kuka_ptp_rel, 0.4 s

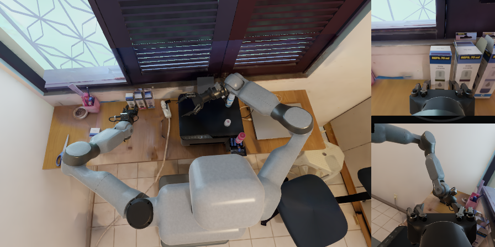R joints 46 51 -93 77 83 23 -66, 486 44 335, -25 91 -34, 91 34 24, 75. L joints 148 38 -73 -83 -110 -15 -22, 680 369 69, 86 1 -51, 1 -100 0, 49. Camera 4 51 1284, 39 -3 -92, -8 -100 0

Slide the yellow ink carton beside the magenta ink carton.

R: GRIP(76.4)
L: PTP_REL {A1 -0.06, A2 -0.01, A3 0.04, A4 -0.09, A5 0.09, A6 0.07, A7 -0.13}
L: GRIP(64.0)
